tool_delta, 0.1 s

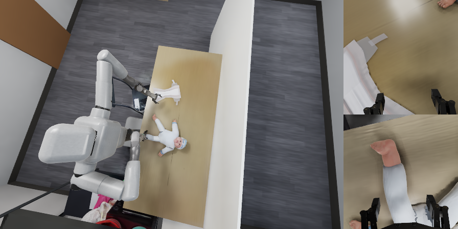R -267 1027 -54, 0 100 0, 33 0 94, 72. L -141 1061 331, 69 68 -25, -47 16 -87, 71. Camera 1166, 0 99 16, 100 0 0

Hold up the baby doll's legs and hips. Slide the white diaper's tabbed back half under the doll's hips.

R500500500500500500500 L494488501506502492501
